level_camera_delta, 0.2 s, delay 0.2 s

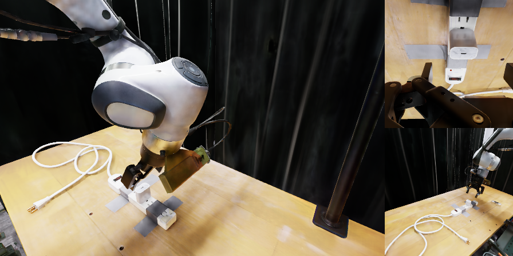R -130 349 410, -37 88 29, -61 0 -79, 88. Camera 463, 0 43 90, 100 0 0

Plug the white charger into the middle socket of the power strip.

R498499499500500501500
